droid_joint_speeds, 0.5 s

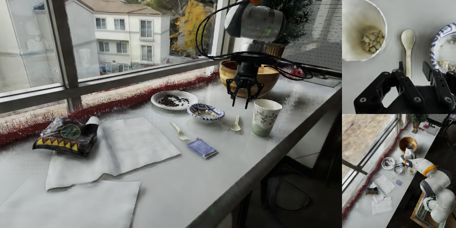R joints -21 36 -14 -102 21 118 19, 504 -281 73, -14 31 -94, 90 43 0, 43. Camera 166 404 384, 65 -62 -45, -68 -73 3

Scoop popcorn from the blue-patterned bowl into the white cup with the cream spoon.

[-0.01, 0.04, 0.01, 0.00, 0.01, 0.04, -0.01, 0.51]
